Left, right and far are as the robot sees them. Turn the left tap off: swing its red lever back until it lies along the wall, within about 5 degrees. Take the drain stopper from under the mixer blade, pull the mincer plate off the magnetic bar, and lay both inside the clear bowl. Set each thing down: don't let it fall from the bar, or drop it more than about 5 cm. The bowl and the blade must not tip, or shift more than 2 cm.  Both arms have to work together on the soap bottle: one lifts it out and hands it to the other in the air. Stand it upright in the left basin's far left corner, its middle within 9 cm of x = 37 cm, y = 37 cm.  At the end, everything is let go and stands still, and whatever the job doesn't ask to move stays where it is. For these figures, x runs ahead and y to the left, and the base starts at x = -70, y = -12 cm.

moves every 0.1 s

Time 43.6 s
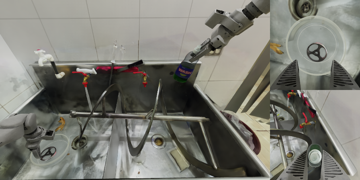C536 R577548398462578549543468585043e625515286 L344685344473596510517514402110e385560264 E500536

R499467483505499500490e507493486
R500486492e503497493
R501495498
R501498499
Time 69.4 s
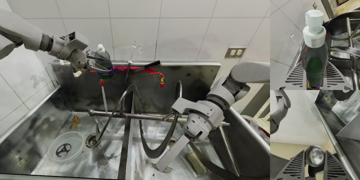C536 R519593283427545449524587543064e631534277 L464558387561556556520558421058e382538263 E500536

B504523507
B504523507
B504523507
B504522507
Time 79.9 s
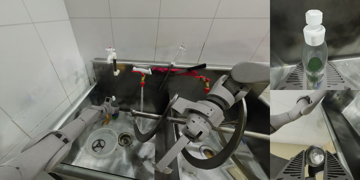C536 R522595283426545450524587543064e634536276 L458681433518562577596507472058e428582295 E500536

L501501499
L501501499
hold
L500501499501500500534
L500501499501500500534
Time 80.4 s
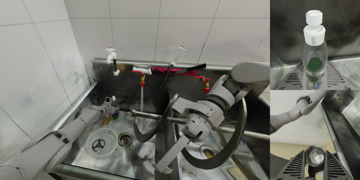C536 R522595283426545450524587543064e634536276 L459681433518561577596507472072e428582295 E500536

L500501499500500500530
L499502499499499500506
hold
hold
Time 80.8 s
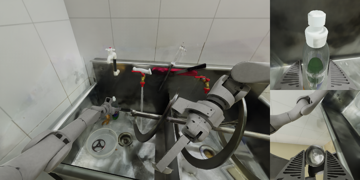C536 R522595283426545450524587543064e634536276 L459681432518562577596507472089e428582295 E500536

hold
L499489494
L497478488
L495468479
L493463473
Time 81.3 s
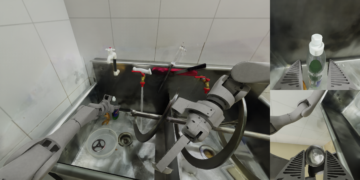C536 R522595283426545450524587543064e634536276 L458670428518561577596506473089e420584287 E500536

L494459471
L494460470499502500500
L495460471
L494460471
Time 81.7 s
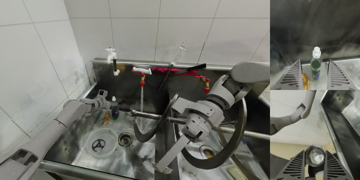C536 R522595283426545450524587543064e634536276 L455652419519561577596506472089e409584276 E500536

L498478481
L500496491
L501503497
L501501498
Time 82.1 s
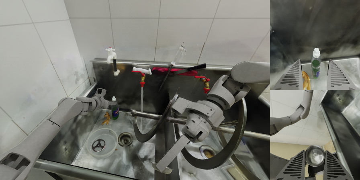C536 R522595283426545450524587543064e634536276 L454648416519561577596506472089e407583273 E500536

L501501498
L501501498
hold
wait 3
R498500500e499499503
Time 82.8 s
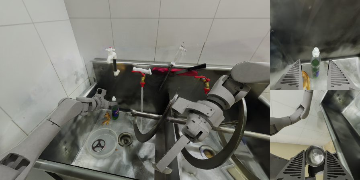C536 R522595283426545450524587543064e634536276 L455648415519562576596506471089e406583273 E500536

R494502502501498499490e496496510
R488505506503497498490e492492520
R482508510504496497490e487488528
R477511512505494496490e482484535
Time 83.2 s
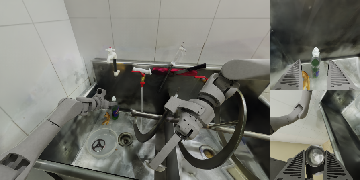C536 R518597285429548449525585546064e631533282 L455649415519562576596506471089e406583273 E500536

R473514513507493495490e475481541
R469518514508493494490e470477542
R467522515509494493490e463474542
R466525517510494492490e457472541
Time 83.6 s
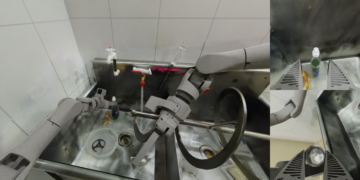C536 R505605292439560449528577558064e617524300 L455649415519562576596506471089e406583273 E500536

R465528518511494491490e451471539
R466532518512494491490e446471534
R469534518513494490490e444472528
R472533520514495490490e444474522
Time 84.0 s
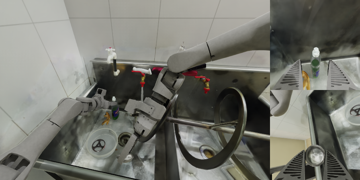C536 R492617299450575456532563571064e597514313 L455649415519562576596506471089e406583273 E500536

R475532520514496490490e446477515
R479530519513497491490e449480510
R483527518512497493490e455483506
R487522516510498494490e463487503
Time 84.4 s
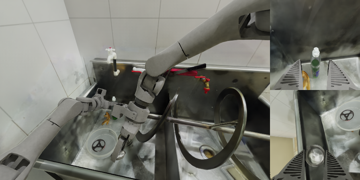C536 R484629307461586468535546581064e579506317 L455649415519562576596506471089e406583273 E500536

R490516513508499495490e472491501
R494510508505499497490e483495500
R498504504e493497500
R500501502
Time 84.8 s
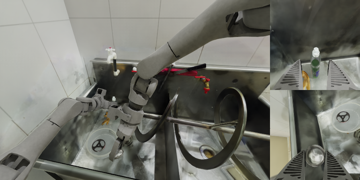C536 R482632309464589473536540584064e572505317 L455649415519562576596506471089e406583273 E500536

hold
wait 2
R498503505e499503501
R491514516503501500490e495514504
R482530528507501501490e489530508
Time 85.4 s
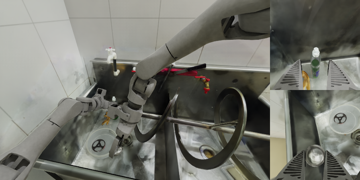C536 R480635315464590477537537585064e571509318 L455649415519562576596506471089e406583273 E500536

R471544538510502502490e483546510
R461555544511503503490e478560509
R456564547512504503490e473571505
R454569545512506503490e470579497
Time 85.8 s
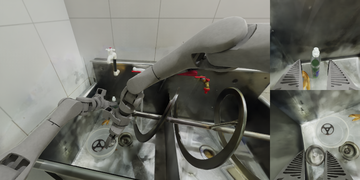C536 R465657336460591496541522589064e562531320 L455648415519562576596506471089e406583273 E500536

R455572539512509502490e469583488
R459572532512511502490e468584478
R467570522511512501490e469580469
R477567513509513500490e471573462
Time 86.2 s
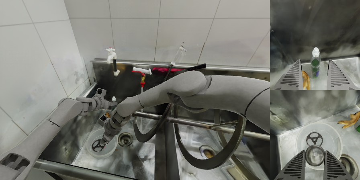C536 R452683352460590519555506584064e551560312 L455648415519562576596506471089e406583273 E500536

R487561504508513499490e473563457
R495554496506513498490e476552457
R502545491504511498490e480540461
R503533489503508498490e485529468
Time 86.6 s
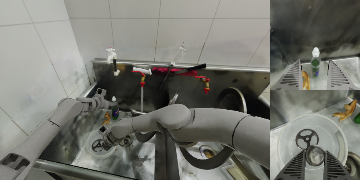C536 R451701354467588534568497574064e542579298 L455648415519562576596506471089e406583273 E500536

R503520490501505499490e491517479
R500509492e496508490
R500504497
R501502500
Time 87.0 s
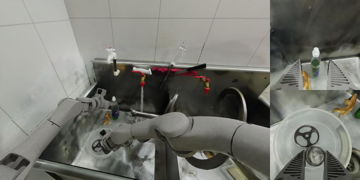C536 R452705353469588536570496571064e541583293 L455648415519562576596506471089e406583273 E500536

hold
R498500497
R498500497
R499501497
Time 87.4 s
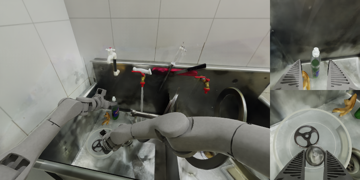C536 R452705353469588536570496571064e541583293 L455648415519562576596506471089e406583273 E500536

hold
hold
hold
hold
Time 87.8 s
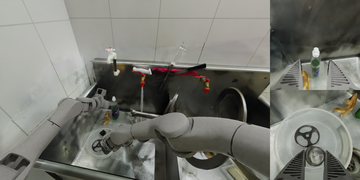C536 R452705352469588536570496571064e541583293 L455648415519562576596506471089e406583273 E500536

R501500500500500500516
R500500500500500500516
R500500501500500500516
R500499502500501500505
